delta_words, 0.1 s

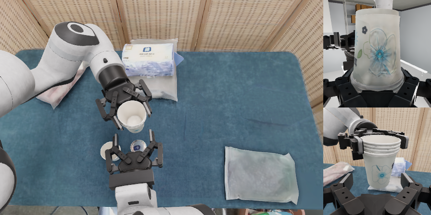R -68 564 145, -12 25 96, 99 -3 13, 85. L -61 509 171, 47 -6 -88, 88 1 47, 70. Camera 862, 1 93 37, 100 -1 0

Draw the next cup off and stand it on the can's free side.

R right 1 down 5 away 25 tipnear 1 ccw 1 tipleft 2 open 1 L right 0 close 1
